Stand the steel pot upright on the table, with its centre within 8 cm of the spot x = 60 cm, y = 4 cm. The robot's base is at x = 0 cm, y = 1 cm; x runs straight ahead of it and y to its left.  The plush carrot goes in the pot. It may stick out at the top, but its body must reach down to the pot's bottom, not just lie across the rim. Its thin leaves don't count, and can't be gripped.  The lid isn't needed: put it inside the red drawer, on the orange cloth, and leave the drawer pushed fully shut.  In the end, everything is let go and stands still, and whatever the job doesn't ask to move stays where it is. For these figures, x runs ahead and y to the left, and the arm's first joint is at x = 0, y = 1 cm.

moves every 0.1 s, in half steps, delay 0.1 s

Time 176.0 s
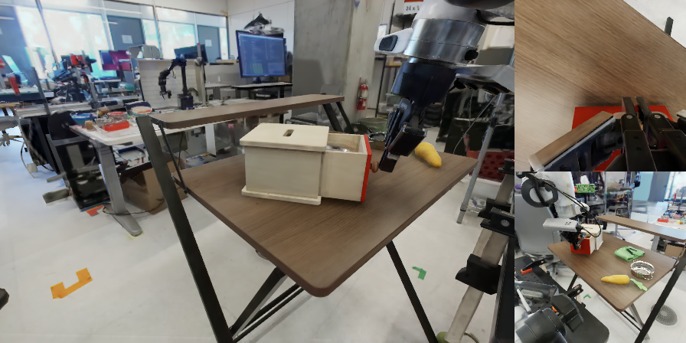C523 R556543355482598506470501405007e617393299

R433518530
R443518528
R447516526496502496500
R453516523
R459514521
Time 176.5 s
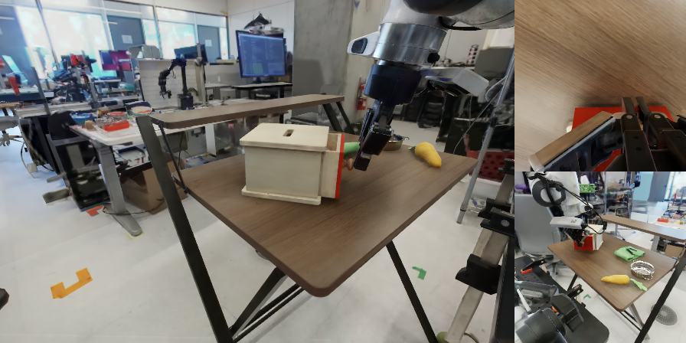C523 R547544359482598506470500405007e612397299

R463514519
R465514517
R467514517
R467514517
R470514515
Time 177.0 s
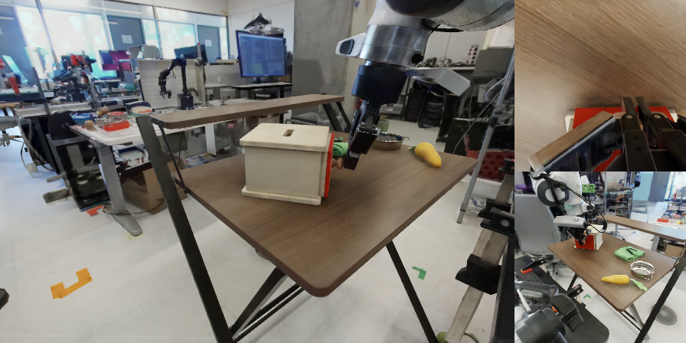C523 R543544360482598506470500405007e610399299

R474514515
R480514513
R484514510
R486512510
R486512510
